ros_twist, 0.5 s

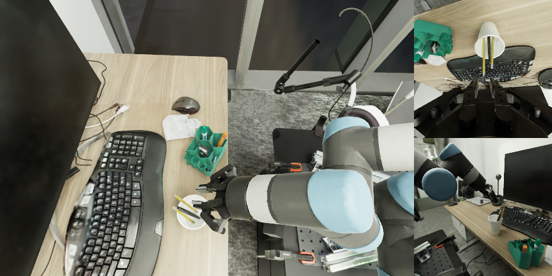R 479 45 235, 66 -12 -74, 18 98 -1, 24. Camera 458 156 727, 4 -46 -89, -100 -9 0

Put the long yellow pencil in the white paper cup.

twist: {linear: {x: -0.017, y: 0.004, z: 0.028}, angular: {x: 0.00, y: 0.00, z: 0.00}}
gripper: {position: 0.024}
